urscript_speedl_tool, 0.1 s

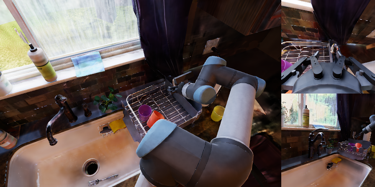R 198 646 583, -19 64 75, 91 -16 38, 63. Camera 861, 0 77 63, 100 0 0

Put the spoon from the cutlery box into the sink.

speedl(in_tool([0.001, -0.011, 0.001, 0.00, -0.03, 0.01]), a=5)
rq_move(64)
